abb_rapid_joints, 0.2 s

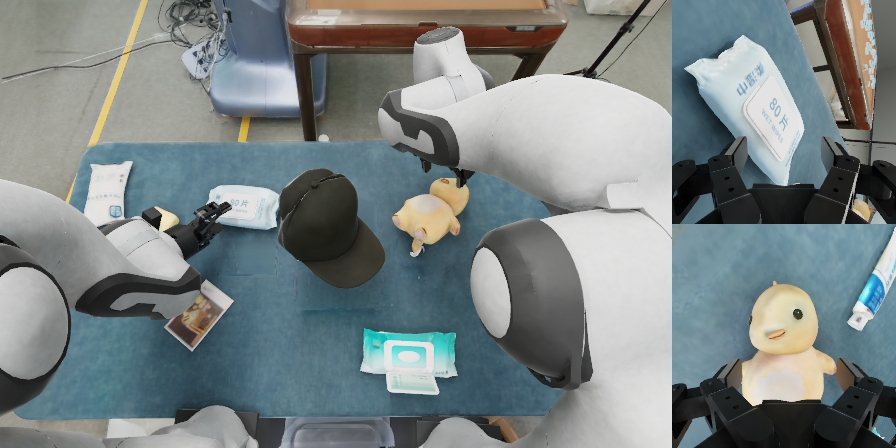R joints 10 26 -4 -105 -13 115 11, 574 -229 139, -23 -26 -94, -63 -70 34, 85. L joints 6 9 11 -154 -123 132 37, 470 284 95, 73 -42 -54, 37 -43 82, 65. Camera 130 -7 862, 40 3 -92, 4 -100 -1
T_ROB_R: MoveAbsJ [10.3,25.7,-3.6,-105.5,-12.6,115.3,10.9], vmax, fine, tool0;
T_ROB_R: g_MoveTo 84.6;
T_ROB_L: MoveAbsJ [5.7,9.2,11.1,-153.6,-122.6,132.5,37.4], vmax, fine, tool0;
T_ROB_L: g_MoveTo 65.1;

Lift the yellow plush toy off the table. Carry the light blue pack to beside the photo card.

T_ROB_R: g_MoveTo 84.5;
T_ROB_L: MoveAbsJ [4.7,10.4,10.0,-153.4,-128.0,133.8,35.7], vmax, fine, tool0;
